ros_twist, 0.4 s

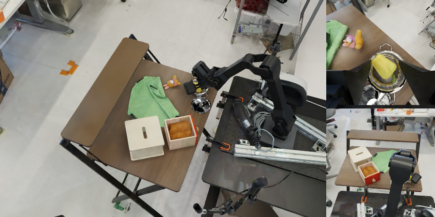R 432 -143 46, 46 -39 -80, -65 -76 -1, 65. Camera 214 801 1297, 21 -50 -84, -92 -39 0

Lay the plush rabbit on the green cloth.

twist: {linear: {x: 0.003, y: 0.001, z: 0.060}, angular: {x: 0.00, y: 0.01, z: 0.03}}
gripper: {position: 0.072}
